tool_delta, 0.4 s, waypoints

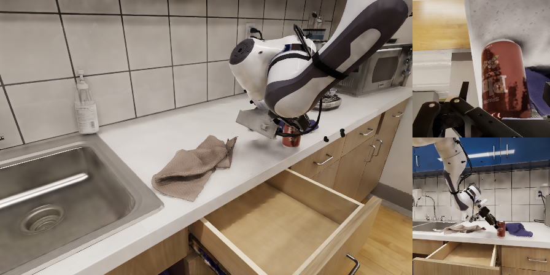R 263 287 698, 55 72 43, -60 -2 80, 86. Camera 542, 0 41 91, 100 1 0

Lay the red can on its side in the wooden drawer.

R488502512500499495501
